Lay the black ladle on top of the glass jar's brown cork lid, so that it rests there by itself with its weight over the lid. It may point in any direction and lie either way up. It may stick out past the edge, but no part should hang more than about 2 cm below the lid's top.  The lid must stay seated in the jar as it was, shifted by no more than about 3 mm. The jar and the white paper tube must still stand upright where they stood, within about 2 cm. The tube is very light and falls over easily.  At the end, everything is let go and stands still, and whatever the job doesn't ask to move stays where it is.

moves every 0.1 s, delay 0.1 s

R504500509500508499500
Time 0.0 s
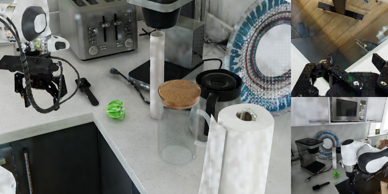C531 R425687540502598483405507529088e401577441

R508500518501516499500
R511499527501523498500
R513499533501526498500
R514499536501527498500
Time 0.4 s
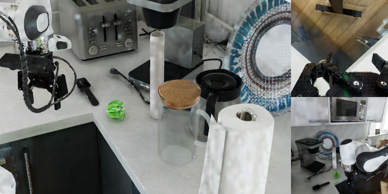C531 R427687542501599483410508543088e403577443

R513499535501528498500
R513499534501528498500
R512498533501528498500
R512497532501528498500
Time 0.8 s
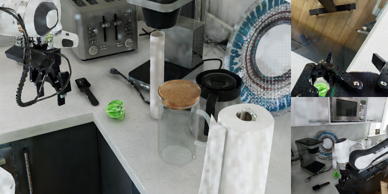C531 R430687550499599485425509566088e406578450

R512497531501529498500
R511497530501529498500
R511497529501529498500
R511497529501528498500
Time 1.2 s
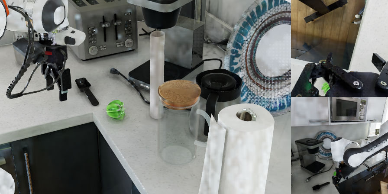C531 R433686557497599487447510584088e409579455

R512497528501528498500
R512497528501529498500
R512497528501529498500
R512497528501529498500
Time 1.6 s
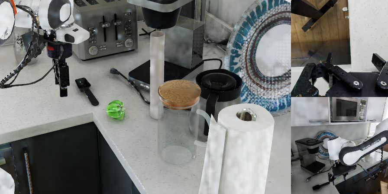C531 R436686564495599489473509596088e411581460

R512498529501528498500
R512498529501528498500
R512498529501528498500
R512498529501529497500
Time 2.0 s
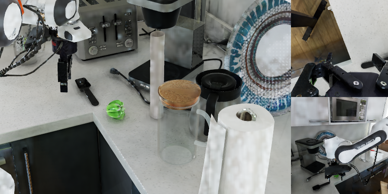C531 R438685570494599492501508600088e414583464

R512499529501529497500
R512499530501528497500
R512499530501528497500
R512500531501528496500
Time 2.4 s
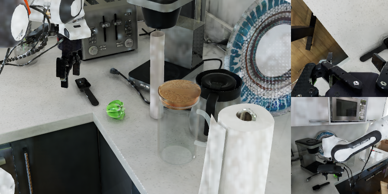C531 R441685576494600494530507595088e416585468

R513500531501528496500
R513501532501528496500
R513501533501528496500
R514502534501528496500
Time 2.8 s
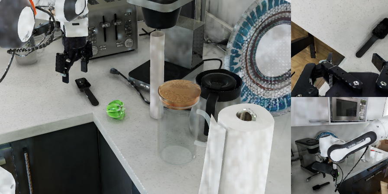C531 R444685583494600497556506583088e418587472

R514503535501528496500
R514504534501526496500
R513505532501524497500
R512505529500520497500
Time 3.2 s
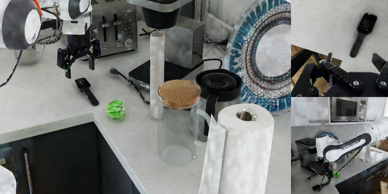C531 R447686590496600499576504565088e419591478

R511504525500515497500
R509504521500511497500
R508503518500508497500
R507502516500507498500
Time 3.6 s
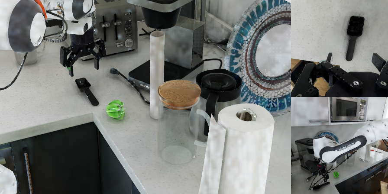C531 R449688595497600500585502553088e420594482

R507502515499506498500
R507502515499506498500
R506501513499505498500
R504500509499503498500
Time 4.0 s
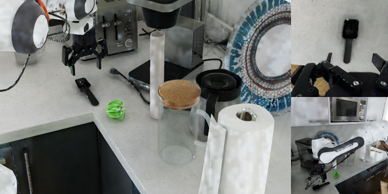C531 R451689599497600501588502548088e421596485

R503499506499502498500
R503498504
R503497503
R503497503
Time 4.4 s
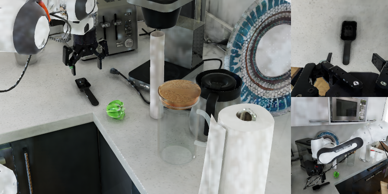C531 R451690600498600501588501547088e421597486

R502498503
hold
hold
hold
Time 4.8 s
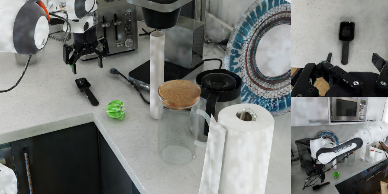C531 R452689601499600501589500546088e421598487

hold
hold
hold
hold
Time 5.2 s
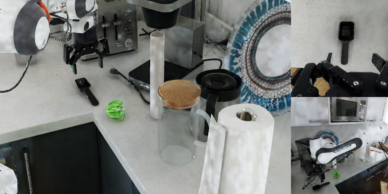C531 R452689601499600500589501546088e421598487

R497510497500500500487
R494520495500500500487
R494530495500500500464
R495535496501500500474
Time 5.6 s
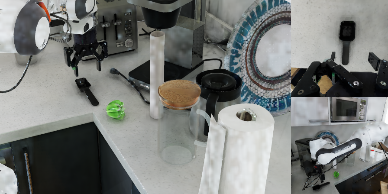C531 R451691600499600499589501546075e421599488

R497534498502500499476
R499529499502500499476
R499523499503501499486
R499518500503501499490
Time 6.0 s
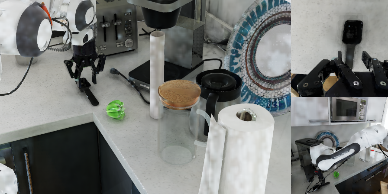C531 R450701599499600497589503546047e422600489

R500515500503500499500
R500512500503500499500
R500511500503500499500
R500511500503500499500
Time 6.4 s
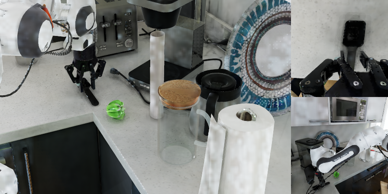C531 R450705599499600497589502545040e422601490

R500512500503500499500
R500511500503500499500
R500508500503500499494
R500506500503500499494
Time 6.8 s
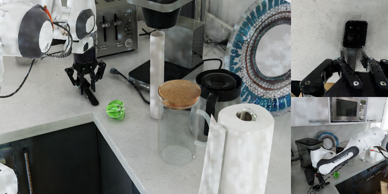C531 R450707599499600497589502546040e422602491

R500503500503500499500
R500503500503500499500
R499502499
R499500498
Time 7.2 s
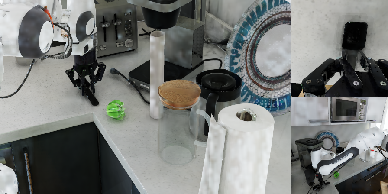C531 R450708600499600499589501546034e422602491

R499498497
R500496497
R500496497
R500497498
